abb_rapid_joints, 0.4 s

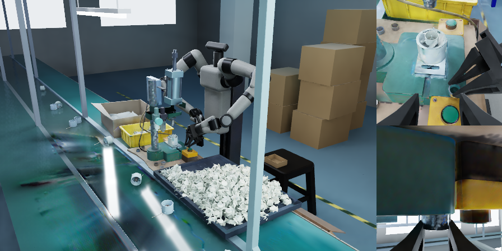R joints -53 14 -115 -110 -115 25 -81, 293 118 72, 81 25 -53, -30 95 -1, 20. L joints -50 87 -75 -105 45 -30 -57, 324 189 180, 1 -89 -47, -100 -2 0, 34. Camera 1281 1545 823, -54 -77 -34, -82 57 0
T_ROB_R: MoveAbsJ [-52.7,14.3,-115.3,-110.2,-114.6,24.8,-80.6], vmax, fine, tool0;
T_ROB_R: g_MoveTo 19.7;
T_ROB_L: MoveAbsJ [-49.6,86.7,-75.5,-105.5,44.9,-30.3,-57.2], vmax, fine, tool0;
T_ROB_L: g_MoveTo 34.4;

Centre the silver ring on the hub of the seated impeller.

T_ROB_R: MoveAbsJ [-60.5,18.2,-113.5,-121.6,-111.5,22.3,-83.4], vmax, fine, tool0;
T_ROB_R: g_MoveTo 14.8;
T_ROB_L: g_MoveTo 35.7;
